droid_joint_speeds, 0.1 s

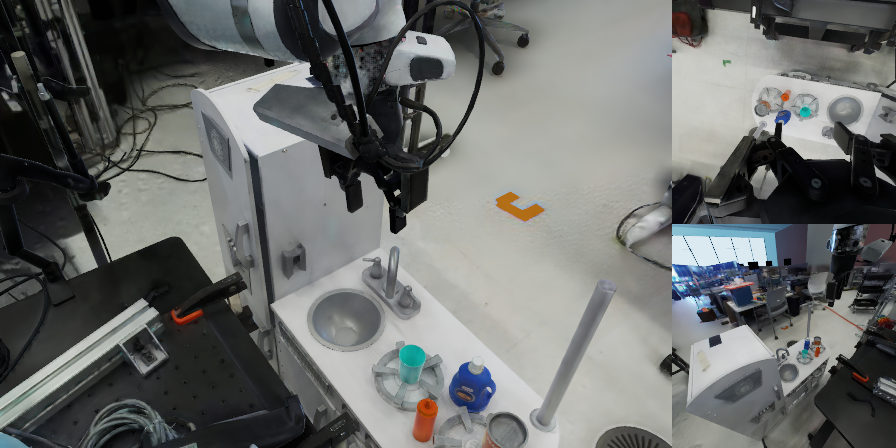R joints -6 4 11 -139 -17 143 7, 494 20 493, 4 -15 -99, -20 97 -15, 66. Camera 190 -365 924, 40 62 -67, 84 -54 0

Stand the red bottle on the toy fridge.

[-0.05, 0.34, -0.07, 0.12, -0.08, 0.24, -0.07, 0.25]
